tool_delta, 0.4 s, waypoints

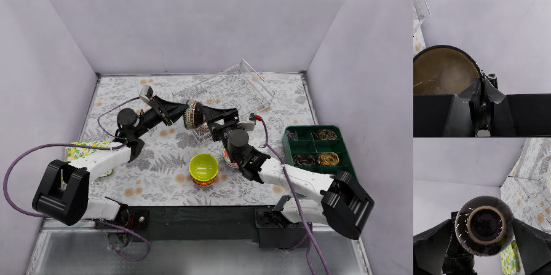R 0 627 435, -31 4 95, 17 99 1, 85. L -79 594 449, 80 -15 58, -8 -99 -14, 6. Camera 888, -1 88 48, 100 1 0

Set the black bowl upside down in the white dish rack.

R500501500499499500481 L500501500500500500494
